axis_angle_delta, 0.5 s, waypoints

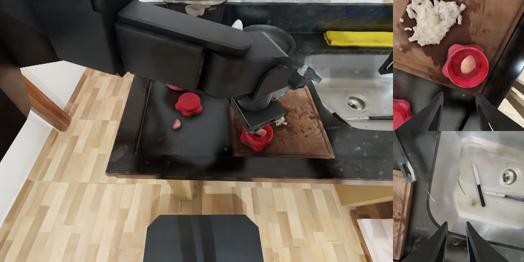R 556 -438 127, 28 6 -96, 21 -98 0, 24. L 432 -91 86, 6 -17 -98, -94 -34 1, 43. Base. Camera 217 26 418, 50 1 -86, 0 -100 -1

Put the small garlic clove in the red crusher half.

right position: 0.0 0.0 0.0; rotation: -0.49 -0.07 0.87 0.1; gripper: 2.5
left position: 3.4 13.5 -0.9; rotation: 0.09 0.05 0.99 33.4; gripper: 4.6
